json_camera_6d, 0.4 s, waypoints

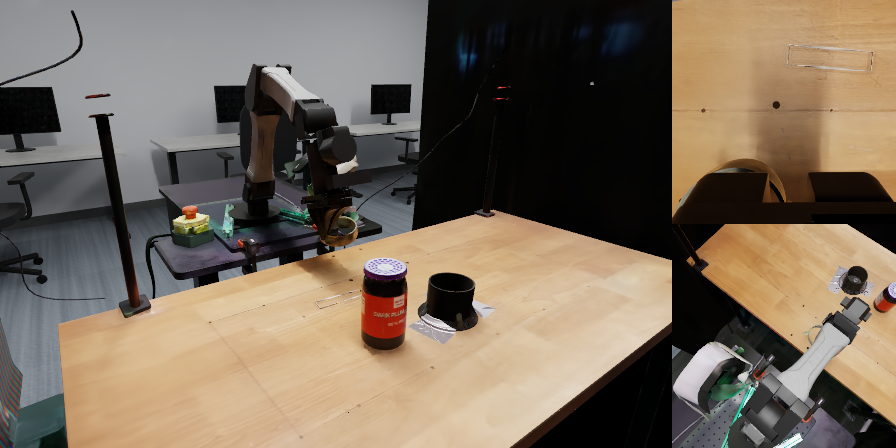R -27 23 919, 16 98 8, -82 18 -54, 2. Camera 400, 0 -95 -33
{"arm": {"position": [-0.027, 0.023, 0.919], "rotation": [0.541, -0.018, -0.841, -0.825, 0.183, -0.535], "gripper": 0.002}}

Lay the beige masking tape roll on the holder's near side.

{"arm": {"position": [0.077, 0.055, 0.839], "rotation": [0.553, -0.140, -0.821, -0.798, 0.194, -0.570], "gripper": 0.000}}
